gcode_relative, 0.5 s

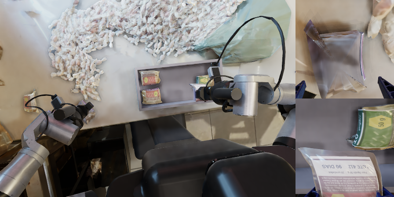R 199 -156 129, 0 8 -100, -10 -99 -8, 59. L 181 400 59, 0 -1 -100, 55 -83 1, 92. Camera 314 152 914, -13 -8 -99, -14 -99 9

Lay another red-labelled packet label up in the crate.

T1 G91 G1 X0.3 Y26.0 Z-73.8 A0.3 B0.0 C2.8 S18.8
T2 G91 G1 X0.0 Y0.0 Z0.0 A0.0 B0.0 C0.0 S92.0
